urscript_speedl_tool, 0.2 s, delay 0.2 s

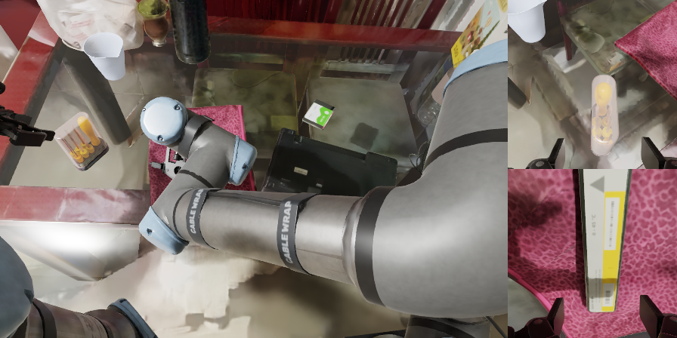R -81 686 474, 13 88 46, -97 1 25, 70. L -427 579 426, 31 82 49, 84 1 -54, 70. Camera 762, 5 86 51, 100 -6 0

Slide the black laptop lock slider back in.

speedl(in_tool([0.002, -0.002, 0.001, 0.00, 0.00, 0.00]), a=5) # right
rq_move(50) # right
speedl(in_tool([0.000, 0.000, 0.000, 0.00, 0.00, 0.00]), a=5) # left
rq_move(53) # left
